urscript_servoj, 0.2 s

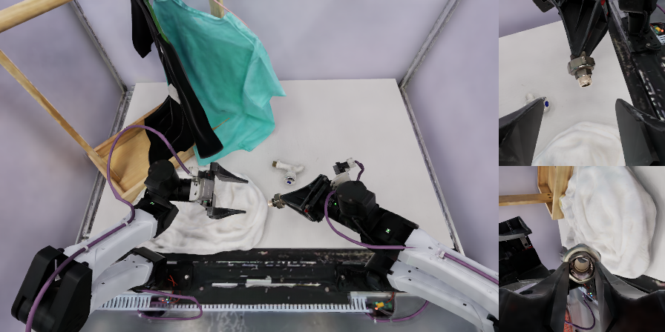R joints 48 41 24 -8 1 78, 173 -67 177, 62 66 -42, -13 -45 -89, 27. L joints -24 61 20 40 69 15, 170 56 204, -6 -100 -1, -97 6 -24, 72. Camera -110 13 856, 49 3 -87, 1 -100 -3
servoj([0.8291, 0.7222, 0.4241, -0.1337, 0.0195, 1.3650]) # right
rq_move(176) # right
servoj([-0.4266, 1.0626, 0.3441, 0.6966, 1.2051, 0.2678]) # left
rq_move(41) # left

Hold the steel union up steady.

servoj([0.9593, 0.7554, 0.3576, 0.1239, 0.1735, 1.6381]) # right
rq_move(255) # right
